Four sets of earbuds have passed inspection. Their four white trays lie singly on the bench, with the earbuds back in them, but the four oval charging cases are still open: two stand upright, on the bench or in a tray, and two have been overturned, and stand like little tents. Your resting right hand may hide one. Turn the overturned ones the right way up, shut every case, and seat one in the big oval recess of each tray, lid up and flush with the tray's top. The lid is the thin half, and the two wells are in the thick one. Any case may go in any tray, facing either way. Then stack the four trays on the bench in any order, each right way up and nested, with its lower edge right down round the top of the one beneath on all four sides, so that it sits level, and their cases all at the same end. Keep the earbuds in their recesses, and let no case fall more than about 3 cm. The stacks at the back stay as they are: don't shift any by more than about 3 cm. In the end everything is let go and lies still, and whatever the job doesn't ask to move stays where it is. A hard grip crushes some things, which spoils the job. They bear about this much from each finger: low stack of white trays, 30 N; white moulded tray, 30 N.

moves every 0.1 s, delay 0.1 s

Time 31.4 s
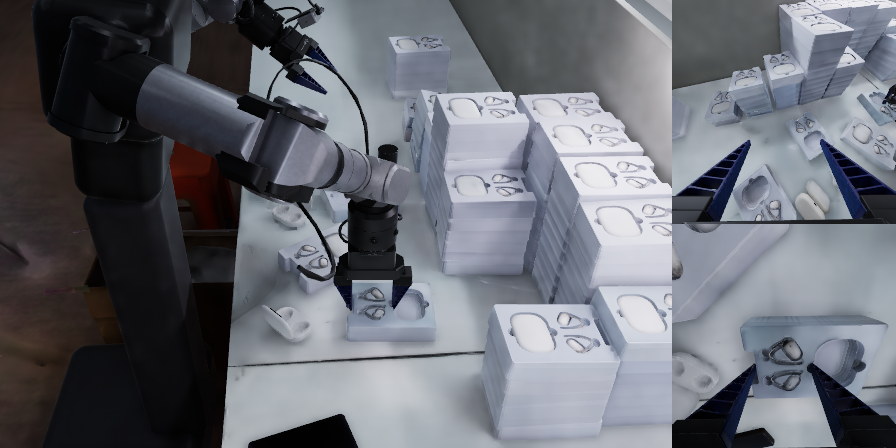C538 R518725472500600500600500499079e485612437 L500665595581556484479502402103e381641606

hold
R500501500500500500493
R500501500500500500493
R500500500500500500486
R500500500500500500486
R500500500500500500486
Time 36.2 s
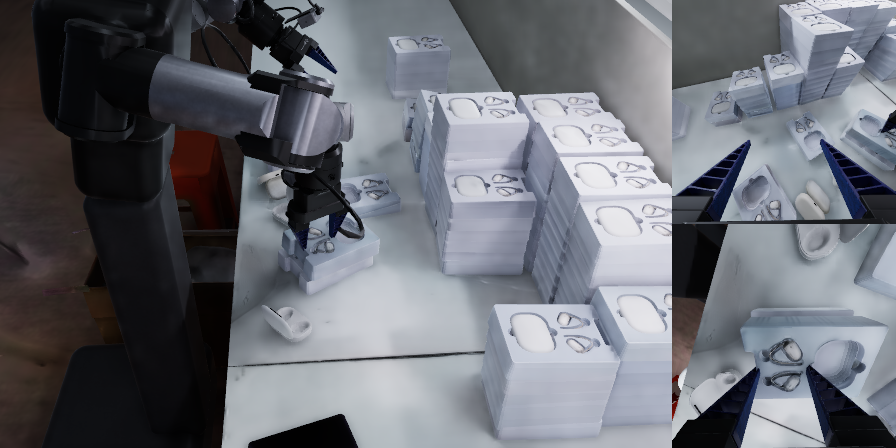C538 R491713505491600504582505558064e488608450 L500665595581556484479502402103e381641606

R497506503
R497505503
R498504502
R497503501
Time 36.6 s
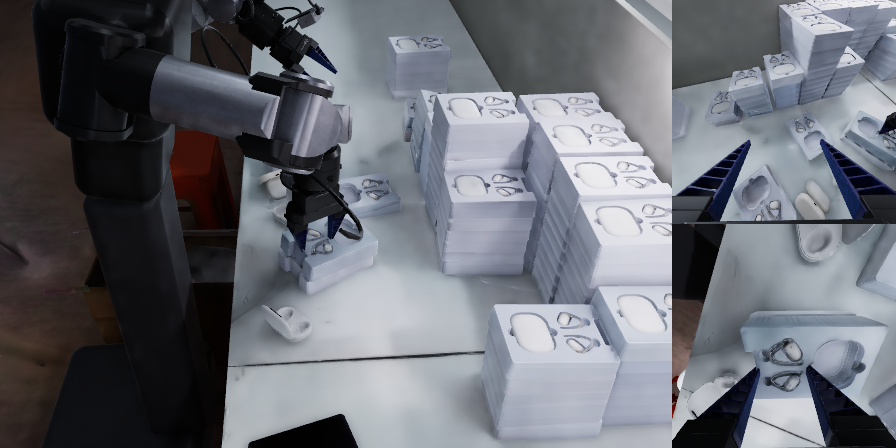C538 R490715506491600504582505558064e488609451 L500665595581556484479502402103e381641606

R495502501
R495501501
R494501502
R494501502
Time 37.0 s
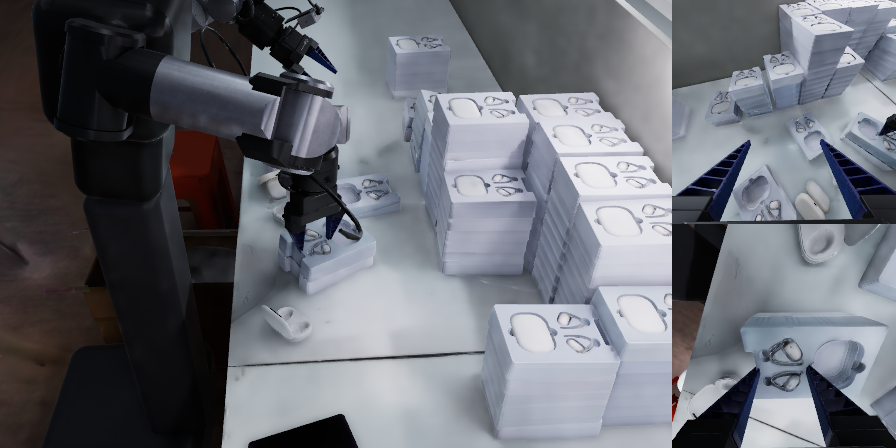C538 R489715506491600504582505557064e488610451 L500665595581556484479502402103e381641606

R495501502
R497503501500500499490
R497505500499500497490
R496506500499499496490
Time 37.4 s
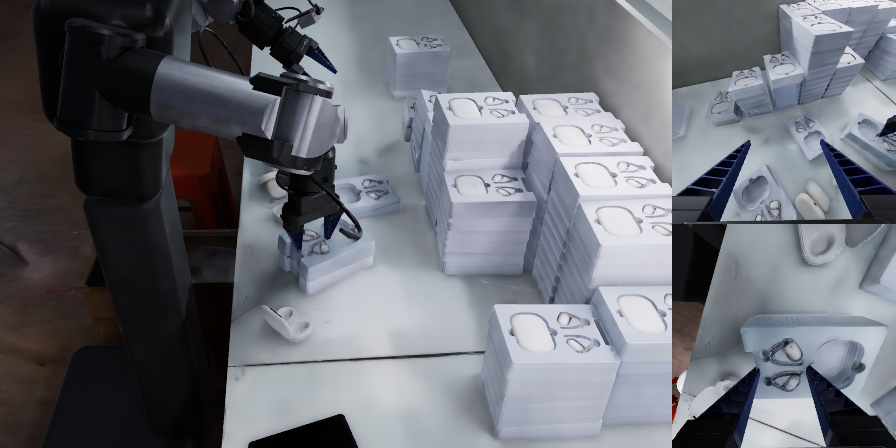C538 R489716507493600504582504557064e488610451 L500665595581556484479502402103e381641606

R496506501498499496490
R497505500
R498504501499500498490e498509501
R499505500499500497490e497510500
